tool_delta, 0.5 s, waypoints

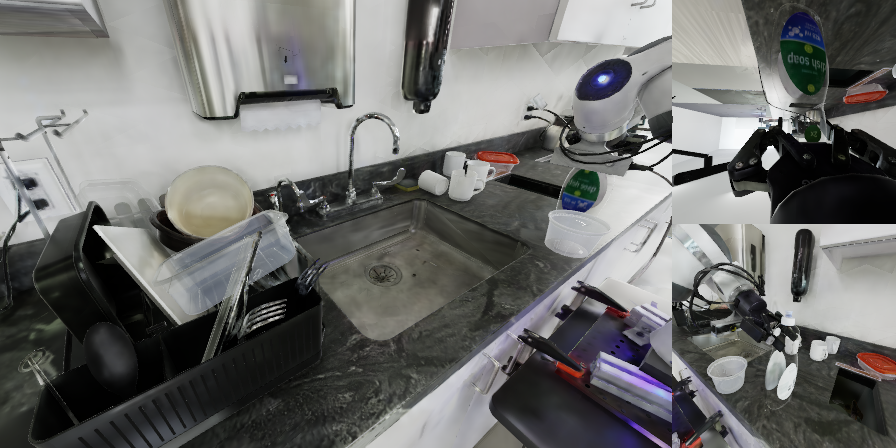R 693 192 707, 69 50 52, -60 0 80, 63. Camera 393, -1 49 87, 100 2 0

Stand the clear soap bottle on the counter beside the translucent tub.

R504497499500501500521
